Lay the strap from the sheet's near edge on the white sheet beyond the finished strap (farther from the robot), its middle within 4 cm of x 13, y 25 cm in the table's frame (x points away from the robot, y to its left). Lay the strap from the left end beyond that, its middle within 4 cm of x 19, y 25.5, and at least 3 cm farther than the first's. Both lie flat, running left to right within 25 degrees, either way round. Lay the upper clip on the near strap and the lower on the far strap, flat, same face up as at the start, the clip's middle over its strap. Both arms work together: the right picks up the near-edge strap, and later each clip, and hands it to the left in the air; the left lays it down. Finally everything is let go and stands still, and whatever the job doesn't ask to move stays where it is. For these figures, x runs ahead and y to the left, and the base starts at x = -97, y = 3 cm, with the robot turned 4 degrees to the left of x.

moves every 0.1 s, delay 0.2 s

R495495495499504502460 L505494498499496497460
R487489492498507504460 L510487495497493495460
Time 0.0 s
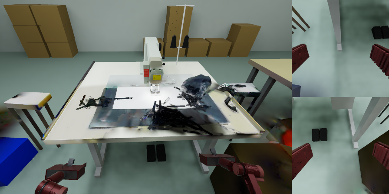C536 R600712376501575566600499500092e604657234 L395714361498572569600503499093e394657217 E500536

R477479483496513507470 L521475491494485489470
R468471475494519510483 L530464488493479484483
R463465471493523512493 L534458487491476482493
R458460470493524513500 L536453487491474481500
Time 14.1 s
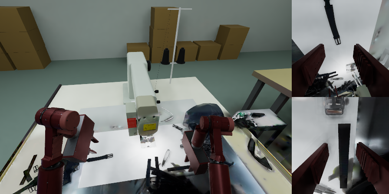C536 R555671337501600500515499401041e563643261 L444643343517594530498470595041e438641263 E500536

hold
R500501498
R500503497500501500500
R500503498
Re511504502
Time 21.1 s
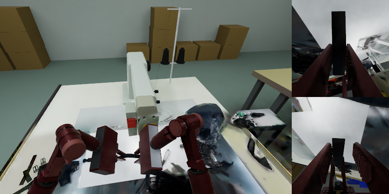C536 R494643333460589521506525404030e559639263 L475647337543587523495477597016e410644264 E500536

R562507503500497490500 L450495538490495518490
R564507504499498489500 L450497538490494518490
R564506504499498489500 L451498538490493518490e484460544
R564506506500498489500 L462512529493495513490e483474527
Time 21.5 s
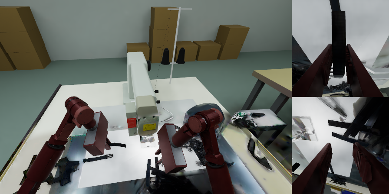C536 R519648334472594518516523404030e576643270 L455649350518598511490491599016e408635281 E500536

R562507508500499490500 L472526522496497509490
R562507511498508493500 L485536511498498505490
R563507513497517495500 L493540504
R561506515497518497500 L497532501
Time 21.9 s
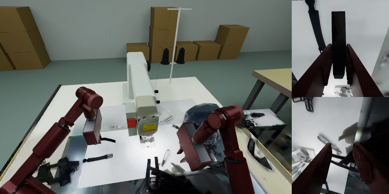C536 R545648337486597517519520404030e590641273 L441654362501600501487499599016e402624293 E500536

R560506517497518497500 L498521501
R560506518497519497500 L498512501
R560506518497519497500 L498507501
R560505519497518497500 L498504500500499500523
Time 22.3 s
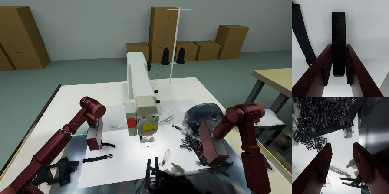C536 R571651343495599515494515401030e601640274 L440666363500600501486499599016e401627289 E500536

R559505520497518497500 L498501500500499500523
R545512515499514497500 L498500501500500500509
R530520510500510498500 L498500501
R515519505500505499500
